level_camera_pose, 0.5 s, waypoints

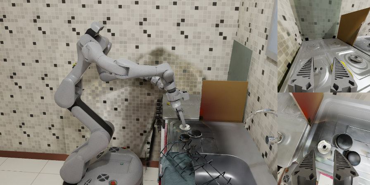R 287 778 1564, 32 94 8, 18 2 -98, 85. L 319 748 2060, 84 41 -35, -38 0 -92, 84. Base. Camera 825, 0 34 94, 100 0 0
R572695641532594508518502402085 L580687765584541465462500408084 B500500500

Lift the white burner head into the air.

R574695641533594508521500402086 L580687765584541465462501408085
